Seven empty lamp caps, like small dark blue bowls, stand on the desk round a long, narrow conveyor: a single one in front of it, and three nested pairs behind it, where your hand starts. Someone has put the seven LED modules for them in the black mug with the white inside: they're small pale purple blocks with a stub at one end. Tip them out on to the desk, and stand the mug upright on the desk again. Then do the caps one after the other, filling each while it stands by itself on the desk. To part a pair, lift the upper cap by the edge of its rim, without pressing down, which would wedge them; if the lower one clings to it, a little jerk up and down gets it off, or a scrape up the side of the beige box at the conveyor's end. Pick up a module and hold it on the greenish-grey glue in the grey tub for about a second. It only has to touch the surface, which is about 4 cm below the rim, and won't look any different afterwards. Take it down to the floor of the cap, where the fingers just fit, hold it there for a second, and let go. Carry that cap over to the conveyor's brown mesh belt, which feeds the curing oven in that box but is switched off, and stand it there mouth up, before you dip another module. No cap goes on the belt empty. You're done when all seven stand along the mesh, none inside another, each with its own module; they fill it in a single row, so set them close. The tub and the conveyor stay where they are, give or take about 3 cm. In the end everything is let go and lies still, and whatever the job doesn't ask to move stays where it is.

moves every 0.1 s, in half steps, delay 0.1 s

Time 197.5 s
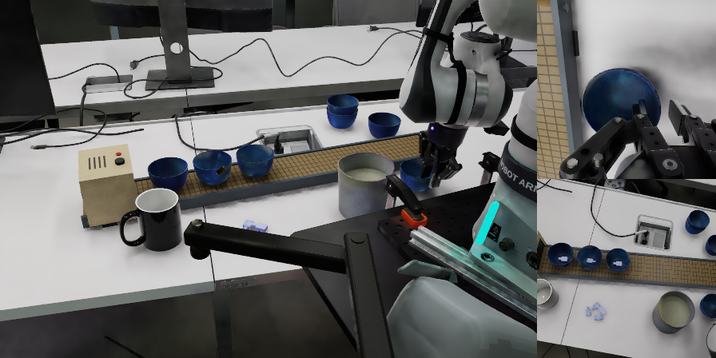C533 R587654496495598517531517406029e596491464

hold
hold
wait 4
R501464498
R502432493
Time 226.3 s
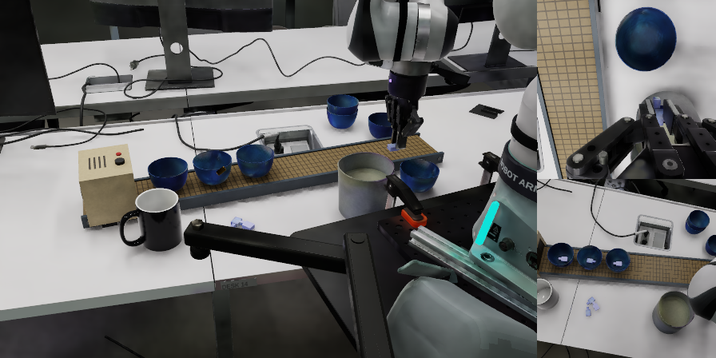C533 R569632499501600502525502403016e569470447

R560514520495494504490
R546518516495496504490
R539530514494496502490
R528532511494496502490
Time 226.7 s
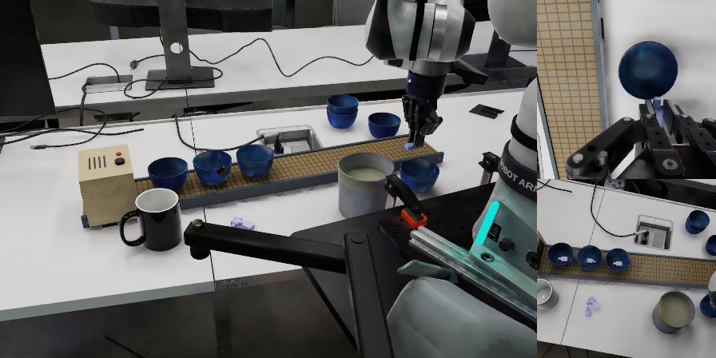C533 R579635503501600502527501404016e575472450

R517532508496496501490
R508522506
R504518505
R501514504499496502490
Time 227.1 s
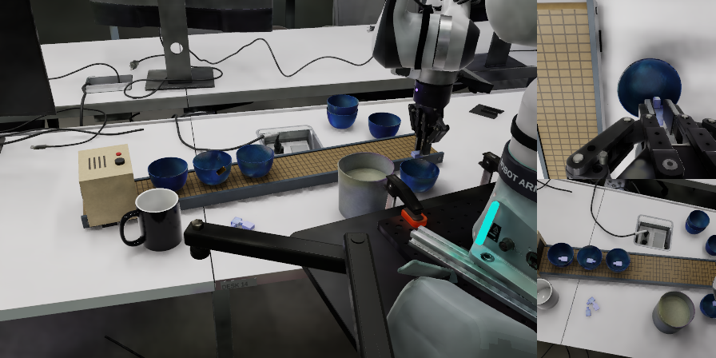C533 R583640505501600500528500404016e577477455

R499512502
R500510500
R500510500
R500508500
